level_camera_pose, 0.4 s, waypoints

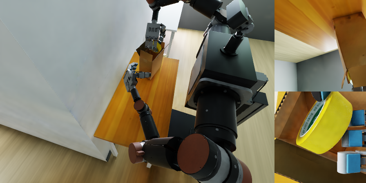R 166 669 995, 14 94 32, 68 -32 66, 23, tips -102 -63 138, -100 -112 136, -67 -117 126, -34 -120 111. L 55 704 697, 85 39 35, -51 49 71, 140, tips -104 37 147, -156 203 129, -124 217 129, -91 229 130. Camera 942, 0 79 61, 100 0 0
R542667499514594532568468566023t500500500i500500500m500500500r500500500 L514676424585539535449549571140t500500500i500500500m500500500r500500500

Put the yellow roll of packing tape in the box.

R542673499513594531569469566021t501499499i499499500m499498501r500501499 L515678425582548531446546571142i501499501m501499501r501499500
